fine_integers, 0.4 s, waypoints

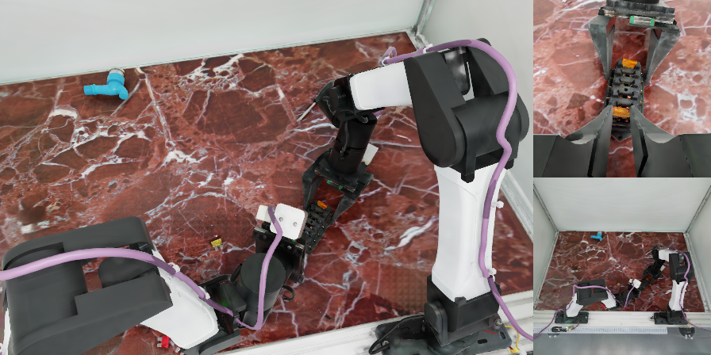R 266 -184 10, -26 25 -93, 70 72 0, 53. L 205 -121 56, 77 -61 -16, -61 -79 7, 18. Camera -118 -3 724, 55 -11 -83, -19 -98 0
26584,-18434,1012,-10540,-25867,-1911,5270,20490,-12144,5583,19917,-6150,16607,1787

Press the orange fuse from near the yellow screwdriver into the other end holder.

27396,-20049,-1438,-10689,-26626,-965,1142,20386,-12514,6311,19661,-5994,16655,0
